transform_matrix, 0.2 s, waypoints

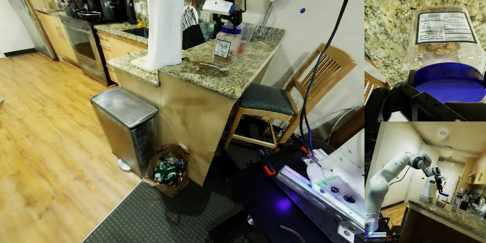R 727 -1 163, 18 -48 -86, 93 36 0, 88. Camera 22 617 310, 65 -36 -67, -43 -90 7
matrix: -0.313 0.932 0.182 0.727 0.799 0.362 -0.481 -0.001 -0.514 -0.005 -0.858 0.163; gripper: 0.088

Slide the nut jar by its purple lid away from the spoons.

matrix: -0.335 0.922 0.193 0.716 0.800 0.386 -0.458 -0.010 -0.497 0.001 -0.868 0.161
